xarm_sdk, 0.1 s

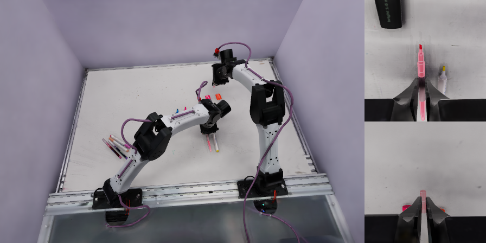R 540 -175 65, 54 23 -81, 13 -97 -19, 8. L 272 -103 26, 31 0 -95, 8 -100 3, 9. Camera -137 27 889, 48 -2 -87, -7 -100 -2
right.set_servo_cartesian([540.1, -174.8, 64.9, -166.8, -33.8, 0.0])
right.set_gripper_position(75)
left.set_servo_cartesian([271.8, -103.2, 26.0, 178.2, -18.3, 5.3])
left.set_gripper_position(84)

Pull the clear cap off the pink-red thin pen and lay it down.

right.set_servo_cartesian([546.7, -199.8, 50.5, -170.4, -34.3, 2.6])
right.set_gripper_position(3)
left.set_servo_cartesian([268.8, -94.7, 13.0, 181.2, -19.2, 5.5])
left.set_gripper_position(0)
